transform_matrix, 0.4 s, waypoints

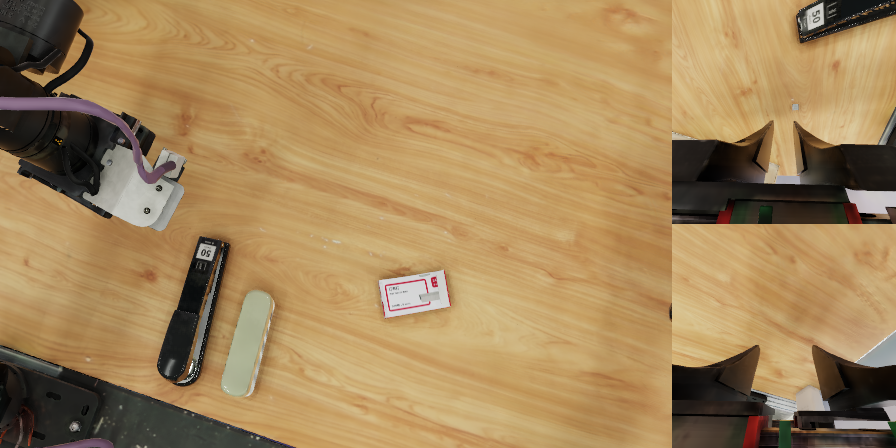R 310 -330 82, 30 15 -94, 47 -88 1, 82. L 251 267 74, 2 -34 -94, -99 14 -7, 31. Camera 155 -3 759, 16 6 -99, 32 -95 0
right matrix: 0.830 0.473 0.296 0.310 0.448 -0.881 0.151 -0.330 0.332 0.008 -0.943 0.082; gripper: 0.082
left matrix: -0.158 -0.987 0.019 0.251 -0.930 0.142 -0.339 0.267 0.333 -0.071 -0.940 0.074; gripper: 0.031

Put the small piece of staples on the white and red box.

right matrix: 0.830 0.473 0.296 0.310 0.447 -0.881 0.153 -0.329 0.333 0.005 -0.943 0.082
left matrix: -0.138 -0.989 -0.054 0.233 -0.928 0.148 -0.341 0.269 0.346 0.003 -0.938 0.053; gripper: 0.030
